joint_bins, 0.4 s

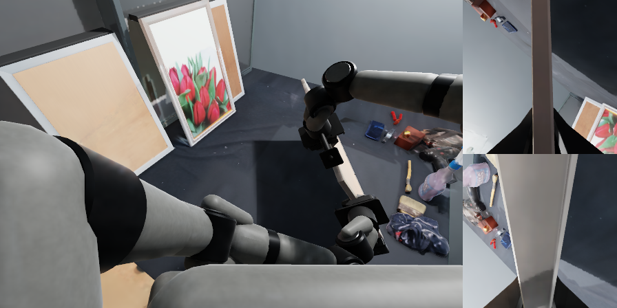R joints -63 34 -67 -81 -56 -50 -87, 535 -219 283, 20 -57 -80, 1 82 -58, 13. L joints -21 -16 -101 -64 -104 48 -53, 410 -282 199, 83 -34 -44, 1 80 -60, 14. Torso joints 14. Base. Camera 64 60 734, 69 0 -72, 0 -100 0

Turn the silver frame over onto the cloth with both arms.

127 132 131 127 129 125 133 0 125 126 127 127 128 125 121 0 128 128 128 128
